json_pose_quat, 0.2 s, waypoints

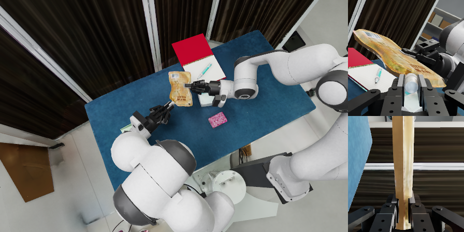R 549 47 175, 47 89 0, 0 0 100, 10. L 490 169 176, 36 -93 0, -83 -32 45, 15. Camera 169 281 1135, 27 -11 -96, -40 -92 0
{"right": {"position": [0.549, 0.047, 0.175], "rotation": [0.168, 0.171, 0.687, 0.686], "gripper": 0.010}, "left": {"position": [0.490, 0.169, 0.176], "rotation": [0.524, 0.661, -0.255, 0.472], "gripper": 0.015}}

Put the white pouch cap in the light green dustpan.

{"right": {"rotation": [0.167, 0.171, 0.687, 0.686], "gripper": 0.000}, "left": {"position": [0.490, 0.168, 0.176], "rotation": [0.623, 0.701, -0.092, 0.336], "gripper": 0.000}}
